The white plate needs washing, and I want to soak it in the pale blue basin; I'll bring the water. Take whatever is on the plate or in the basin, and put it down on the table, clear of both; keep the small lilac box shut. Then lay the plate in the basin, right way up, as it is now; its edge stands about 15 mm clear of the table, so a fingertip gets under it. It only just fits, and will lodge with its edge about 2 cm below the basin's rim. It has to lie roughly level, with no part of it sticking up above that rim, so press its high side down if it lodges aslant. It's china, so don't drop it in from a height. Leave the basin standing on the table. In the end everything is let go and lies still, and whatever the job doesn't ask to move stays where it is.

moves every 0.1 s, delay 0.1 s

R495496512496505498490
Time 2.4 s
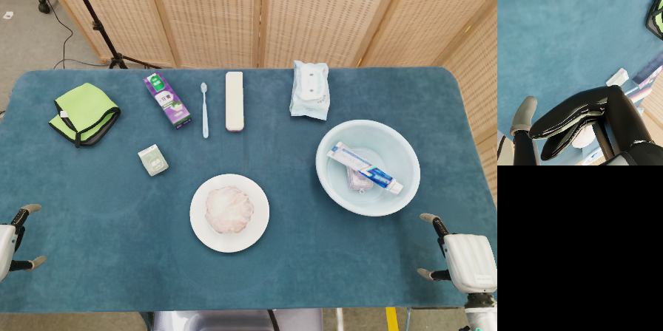C568 R602669272453581537503460592106e616591198 L395664277544578544500451587100e381591200

R491493524492511495490
R487490531491512496492
R488492529490513497500
R487493530491513497494
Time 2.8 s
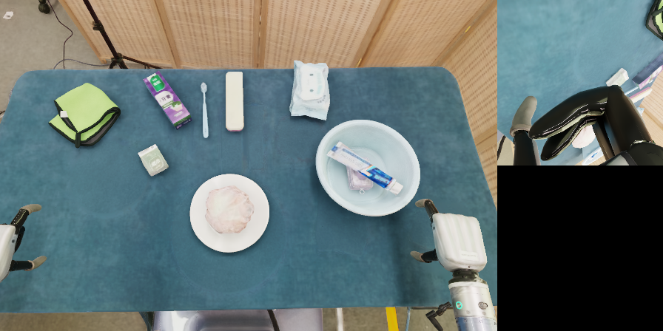C568 R599667281466588533514470594095e616587205 L395664277544578544500451587100e381591200

R487495530491513497500
R486497531490514496494
R485499531490514496500
R489500518495508499500
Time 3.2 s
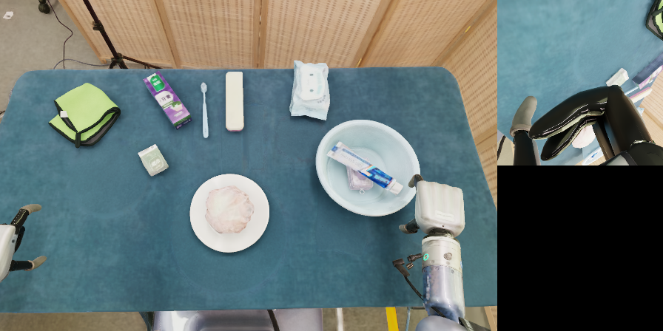C568 R595665293479594525530482594086e610587222 L395664277544578544500451587100e381591200

R491502515496507499496
R495504517494509496500
R488501520495507498500
R493501510496505499500
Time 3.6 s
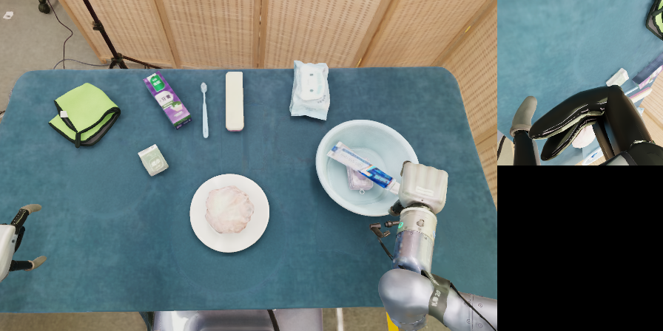C568 R591666301485597520540488591081e602589234 L395664277544578544500451587100e381591200

R495503508497504499496
R497504508497504498500
R495504509497504499500
R496503507498503499500
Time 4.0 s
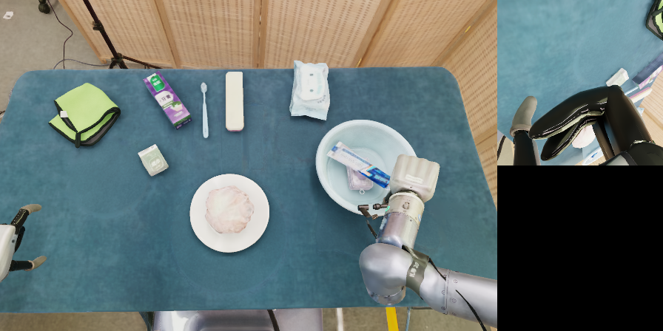C568 R590667304488598516545491589076e597590240 L395664277544578544500451587100e381591200

R496503506498502499500
R497502506498503499500
R496502506498503500500
R496503506498502499500
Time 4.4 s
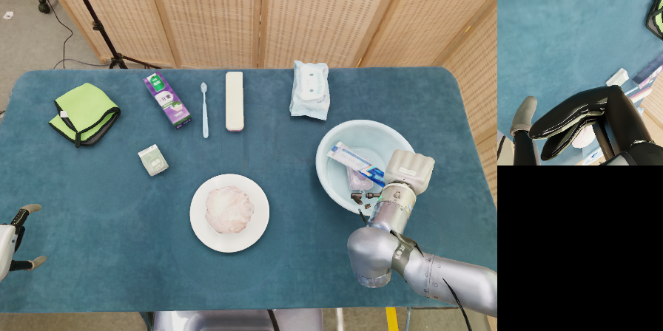C568 R589668307491599513549493587076e593591244 L395664277544578544500451587100e381591200

R497502503
R497501501
hold
hold
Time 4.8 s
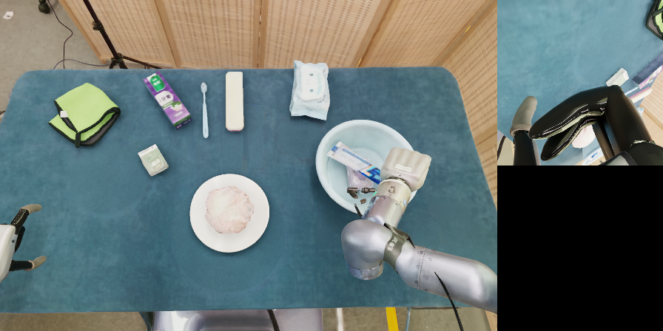C568 R588669308492599512550494586076e589593246 L395664277544578544500451587100e381591200

hold
R496507510497505498500
R492515520493509496500
R486521522493509497500
R486524519494509498500
R489523513495506499500
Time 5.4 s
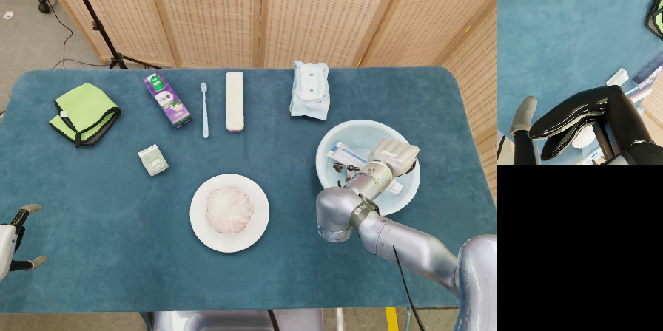C568 R587675315499600504561497579076e577598252 L395664277544578544500451587100e381591200

R491522509497503500500
R496518504
R496515501
R499507501500500500460
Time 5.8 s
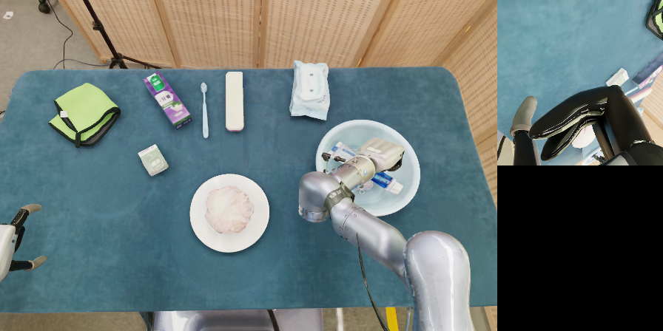C568 R584683318500600500564500576076e566605253 L395664277544578544500451587100e381591200

R499502501500500499460
R500500501500500500460
R499500501500499500470
R500499501500499500475
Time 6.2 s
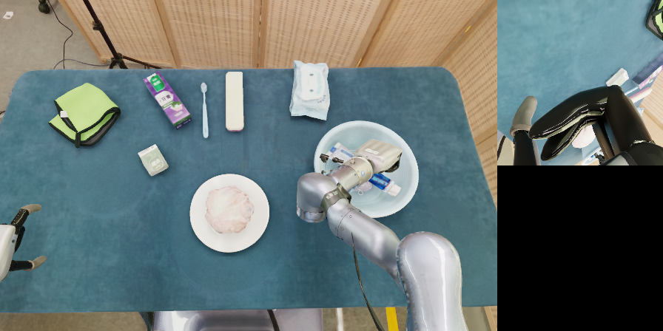C568 R584684318500600500565500576030e565606253 L395664277544578544500451587100e381591200

R501499501500500500475
R501499501500500500475
R500484500
R500468500
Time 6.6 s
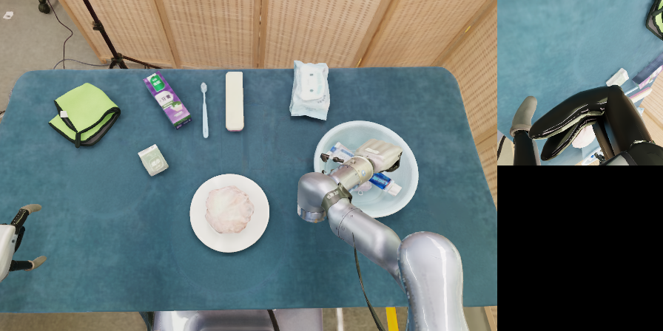C568 R583683318500600500564501577030e566604253 L395664277544578544500451587100e381591200

R503452501
R502446500
R501466501
R501489501
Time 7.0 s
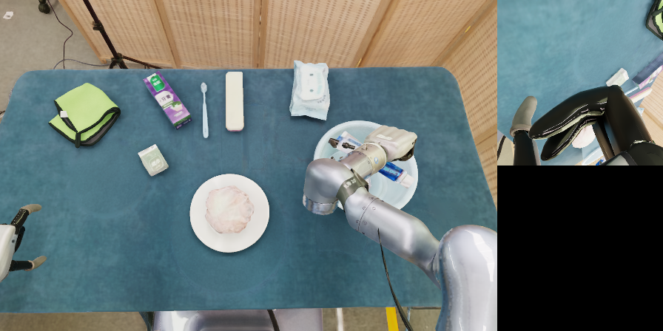C568 R584666319500600500564500577030e571594255 L395664277544578544500451587100e381591200

hold
hold
hold
R492500488500498500490
R485500476500496500490
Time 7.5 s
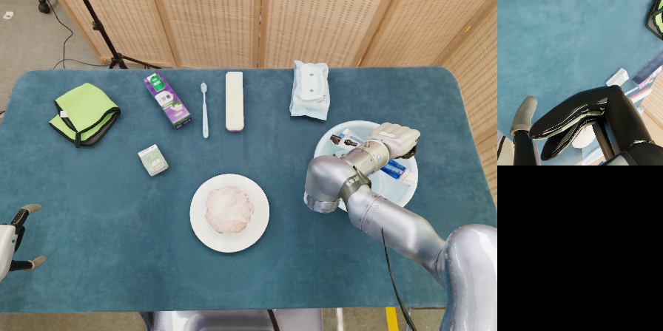C568 R583665318499600500564500577030e572593254 L395664277544578544500451587100e381591200

R485500472500495499490
R488499472500496499490
R486499472500496499490
R486499472500496499490
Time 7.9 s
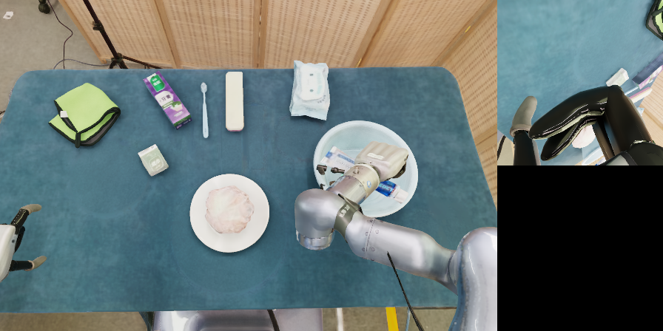C568 R576665306499600500558501581029e575593254 L395664277544578544500451587100e381591200

R485500472500495499490
R485501471500495499490
R485500471500495499490
R485500472500495499490
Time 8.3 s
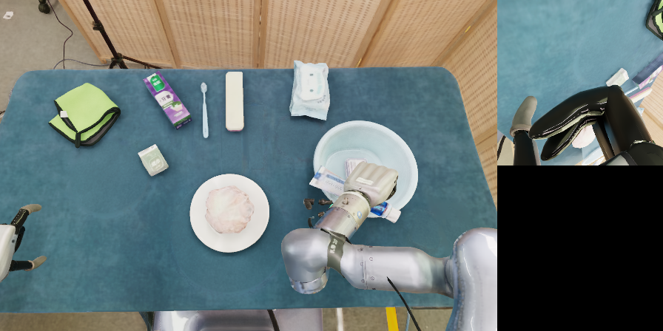C568 R569665294499600500552500585029e574594254 L395664277544578544500451587100e381591200

R484501473500495499490e485500505
R483503472500495499490e481499506
R486509473499495499490
R487516475499495499490
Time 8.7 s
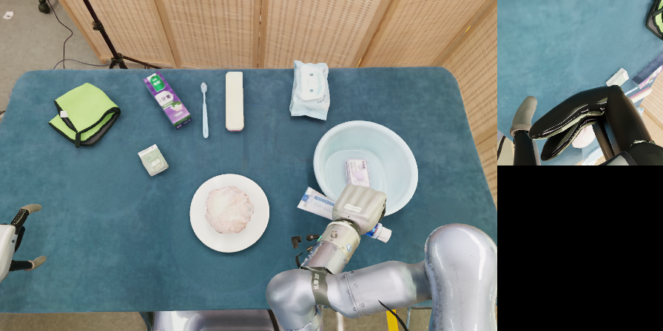C568 R562666283499600501547500589029e568596255 L395664277544578544500451587100e381591200

R490523481499497499490
R492528486499497499490e478511501
R496531493e479507501
R498532496
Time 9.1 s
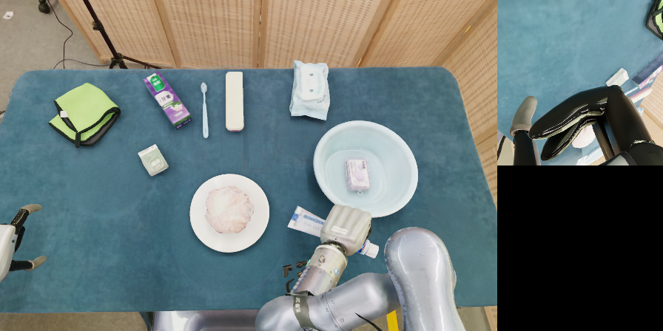C568 R558676276499600500543500590029e562603255 L395664277544578544500451587100e381591200

R499533498
R499534499
R500526499e489509497
R500518499e489503499
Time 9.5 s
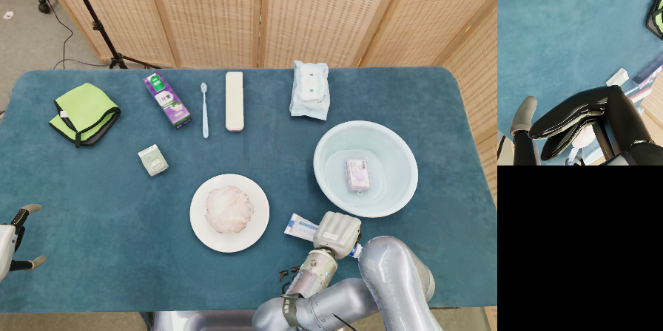C568 R558689276500600500542500591029e557609253 L395664277544578544500451587100e381591200

R501508500500500500540
R500503499500500500540
R500500500500500500533
R500500500500500500511
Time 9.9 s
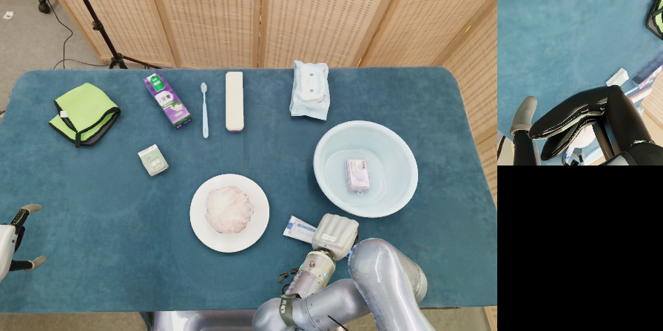C568 R558693276500600500542500591057e555610253 L395664277544578544500451587100e381591200

R500500500500500500506
hold
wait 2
R500487500
R500475500
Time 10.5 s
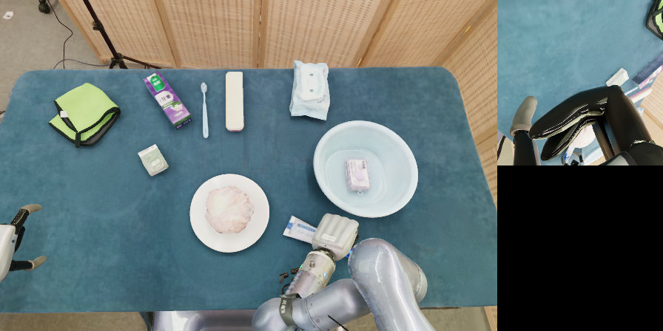C568 R557692275499600500542500591061e555609253 L395664277544578544500451587100e381591200

R501468502
R501469501e496472508
R501481501e494480506
R500494500
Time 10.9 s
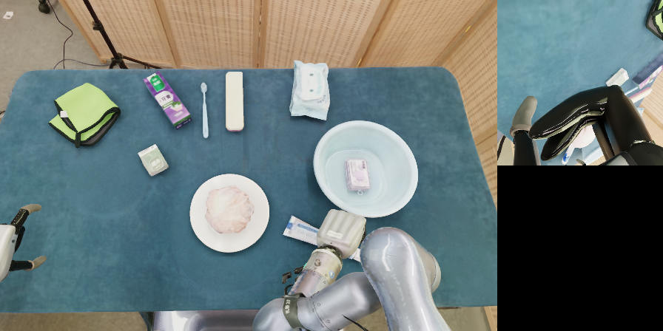C568 R558681276499600500543500590061e556601256 L395664277544578544500451587100e381591200

hold
hold
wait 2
R503478506500497500506
R506456513500494501506
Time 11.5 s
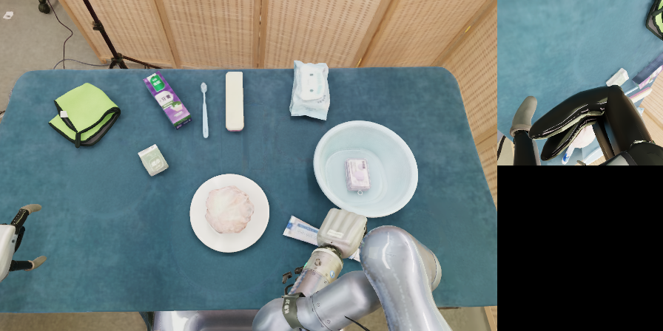C568 R558679276500600499541501591061e556598256 L395664277544578544500451587100e381591200

R509463523502494502510
R509483522502495502509e514464499
R508492518501496502506e509473498
R505495511
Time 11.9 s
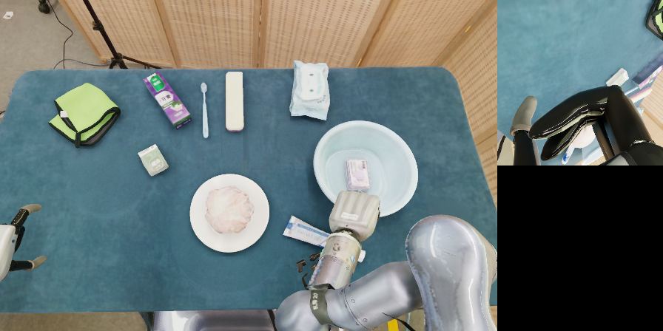C568 R561667283497600501534500594067e563584257 L395664277544578544500451587100e381591200

R504498509500498501509
R505501510500498501509
R506500511501498500507
R504500508500498500505
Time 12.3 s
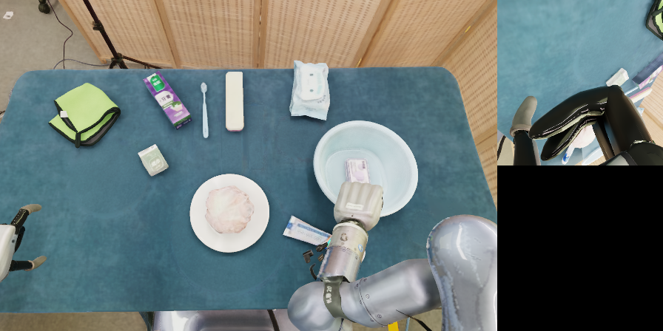C568 R563666287496600501531500595072e566579256 L395664277544578544500451587100e381591200

R504500507
R504500507
R504500507500499500500
R503500507
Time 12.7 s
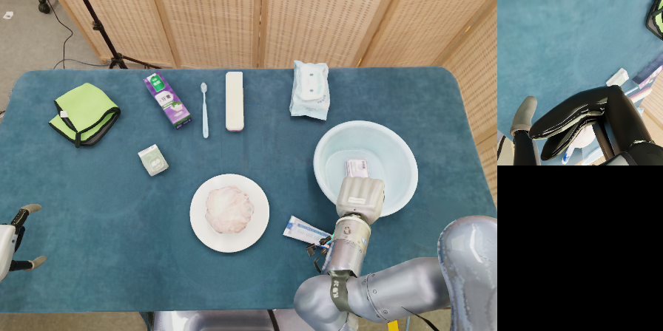C568 R564666290496600501529501596072e568578256 L395664277544578544500451587100e381591200

R503500505501499501500
R502500502
hold
hold
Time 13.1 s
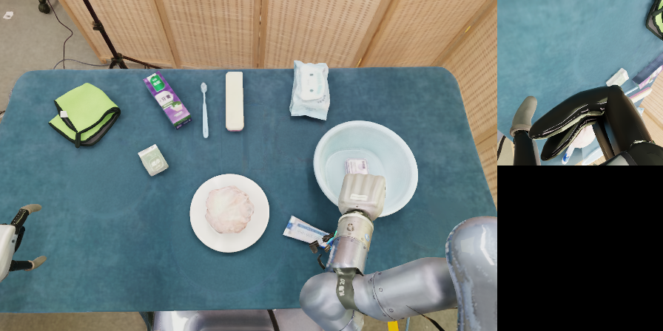C568 R564666292495600501528500596072e569577255 L395664277544578544500451587100e381591200

hold
R507502513500498500509
R513503526500495501509
R515502532501494502510
R515503531501494502508
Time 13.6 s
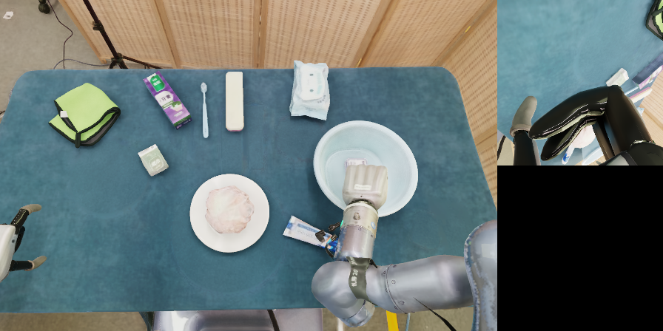C568 R568667299494600501523500597078e574575253 L395664277544578544500451587100e381591200

R514504530501494502511
R514506530500494502509
R513511529500494501510
R513515527500494501508
